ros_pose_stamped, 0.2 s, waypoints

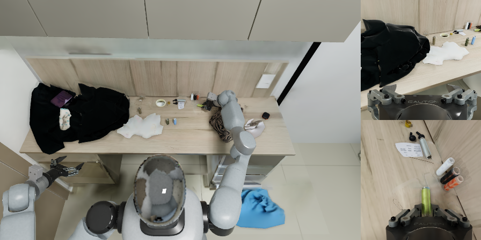R 790 -230 16, 45 37 -81, 88 -32 35, 19. L 298 460 200, 77 -28 -58, -35 -94 -1, 101. Camera -137 -37 1195, 56 -2 -83, -1 -100 2
right_pose: {position: {x: 0.7901, y: -0.2296, z: 0.0159}, orientation: {x: -0.752, y: -0.583, z: -0.306, w: 0.007}}
right_gripper: {position: 0.0186}
left_pose: {position: {x: 0.2980, y: 0.4597, z: 0.2002}, orientation: {x: 0.874, y: -0.158, z: 0.454, w: 0.077}}
left_gripper: {position: 0.1010}

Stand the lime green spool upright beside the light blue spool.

right_pose: {position: {x: 0.7881, y: -0.2276, z: 0.0219}, orientation: {x: -0.752, y: -0.581, z: -0.311, w: 0.013}}
right_gripper: {position: 0.0122}
